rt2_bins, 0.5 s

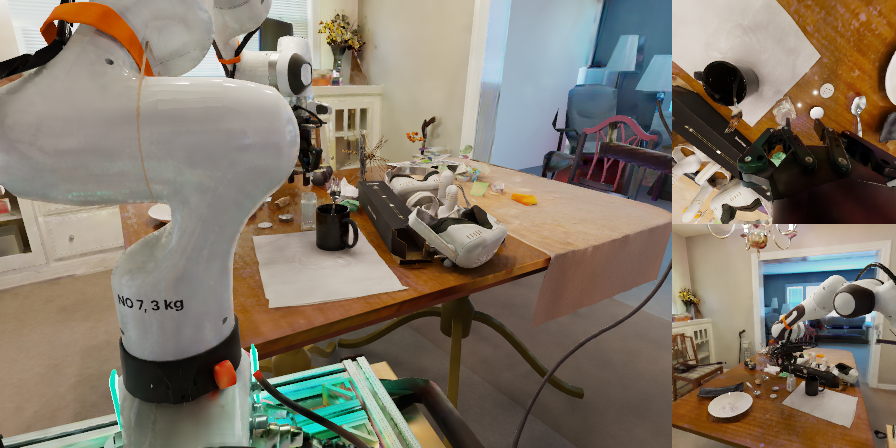R 644 -283 134, 0 0 -100, 77 64 0, 47. Camera -403 -35 416, 89 -30 -35, -32 -95 1

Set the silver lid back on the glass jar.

0 164 144 102 128 127 160 99
